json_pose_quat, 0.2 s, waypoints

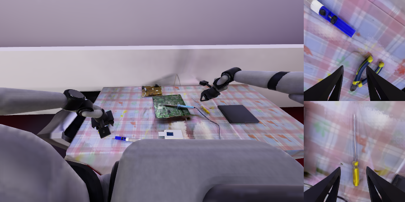R 525 -335 88, 23 10 -97, 40 -92 0, 46. L 303 322 75, -1 -1 -100, -50 86 0, 41. Base. Camera 60 60 547, 69 1 -72, 1 -100 0
{"right": {"position": [0.525, -0.335, 0.088], "rotation": [0.027, -0.971, -0.203, -0.125], "gripper": 0.046}, "left": {"position": [0.303, 0.322, 0.075], "rotation": [0.004, 0.260, -0.966, 0.003], "gripper": 0.041}, "base": [0.000, 0.000, 0.000]}

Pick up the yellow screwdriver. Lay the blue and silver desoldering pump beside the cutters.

{"right": {"position": [0.526, -0.335, 0.089], "rotation": [0.025, -0.969, -0.209, -0.130], "gripper": 0.048}, "left": {"position": [0.280, 0.263, 0.084], "rotation": [0.002, 0.449, -0.893, 0.002], "gripper": 0.042}}
